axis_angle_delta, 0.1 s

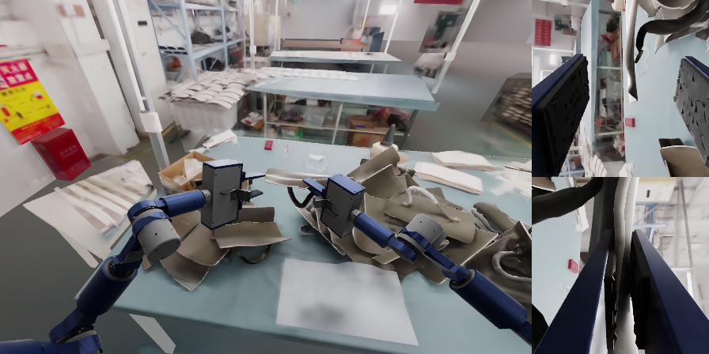R 638 -132 328, 84 53 -7, 8 0 100, 5. L 591 23 362, 69 -65 -33, -34 12 -93, 46. Base. Camera 114 2 753, 79 0 -61, 0 -100 1

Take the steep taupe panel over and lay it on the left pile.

right position: -0.6 1.2 0.2; rotation: -0.27 -0.70 0.66 2.2; gripper: 0.0
left position: 0.0 0.0 0.0; rotation: -0.38 0.91 -0.18 0.1; gripper: 4.6
base: 0.0 0.0 0.0
